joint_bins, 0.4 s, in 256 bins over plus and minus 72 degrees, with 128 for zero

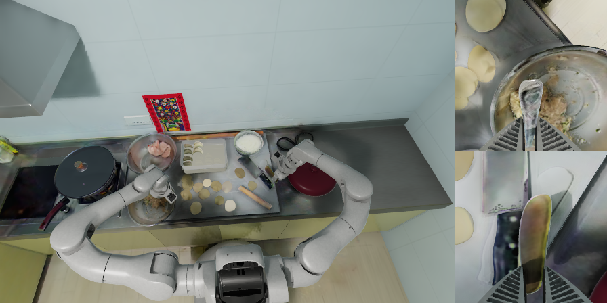R joints 50 -59 -112 -95 99 -64 -5, 538 -269 82, 17 11 -98, 54 -84 0, 21. L joints -102 73 163 -130 11 6 -70, 439 351 180, 22 17 -96, -71 71 -4, 12. Camera -85 24 1330, 55 -2 -83, -6 -100 -2

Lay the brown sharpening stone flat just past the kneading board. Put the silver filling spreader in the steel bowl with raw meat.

135 118 120 115 145 131 109 0 139 115 119 139 116 145 138 0
